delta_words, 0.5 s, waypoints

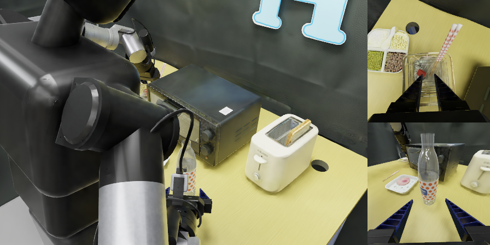R 2 725 625, 7 31 95, 100 -1 -7, 88. L -144 748 1241, 17 86 49, 95 -2 -30, 33. Camera 821, 0 61 79, 100 0 0

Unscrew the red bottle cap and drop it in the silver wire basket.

R right 0 open 1 L left 11 up 61 near 35 cw 1 open 6
